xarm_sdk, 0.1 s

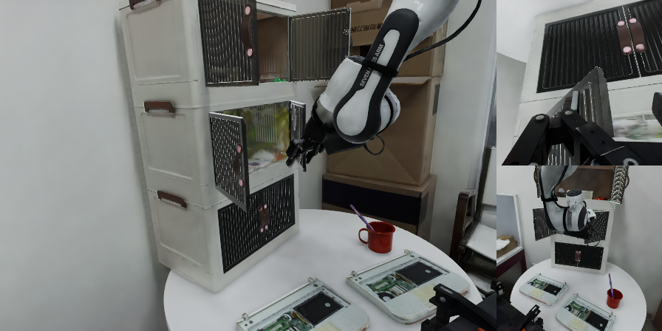R 685 -82 344, 60 4 -80, -4 100 3, 70. Camera 18 501 580, 82 -50 -26, -53 -84 -6
arm.set_servo_cartesian([684.9, -81.8, 343.6, 178.1, 37.3, -179.0])
arm.set_gripper_position(688)

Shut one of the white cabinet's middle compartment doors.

arm.set_servo_cartesian([702.6, -41.8, 343.8, 180.2, 38.4, -170.8])
arm.set_gripper_position(682)
